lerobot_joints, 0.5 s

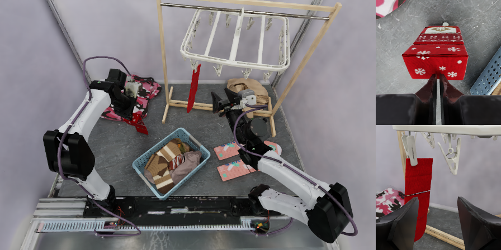R joints 35 56 36 42 14 -7, 314 -134 374, 86 33 38, 35 -94 1, 49. L joints -9 93 86 -59 6 12, 349 238 177, 38 -17 -91, -38 -93 2, 3. Camera -193 1 891, 57 -2 -82, -1 -100 2
{"right_j1.pos": 35.2, "right_j2.pos": 55.6, "right_j3.pos": 36.4, "right_j4.pos": 42.5, "right_j5.pos": 14.1, "right_j6.pos": -6.8, "right_grip.pos": 57, "left_j1.pos": -8.8, "left_j2.pos": 93.2, "left_j3.pos": 86.4, "left_j4.pos": -58.7, "left_j5.pos": 6.0, "left_j6.pos": 11.7, "left_grip.pos": 3}

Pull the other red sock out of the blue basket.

{"right_j1.pos": 35.2, "right_j2.pos": 55.6, "right_j3.pos": 36.4, "right_j4.pos": 42.5, "right_j5.pos": 14.1, "right_j6.pos": -6.8, "right_grip.pos": 59, "left_j1.pos": -5.1, "left_j2.pos": 80.1, "left_j3.pos": 70.1, "left_j4.pos": -59.3, "left_j5.pos": 6.2, "left_j6.pos": 16.0, "left_grip.pos": 0}
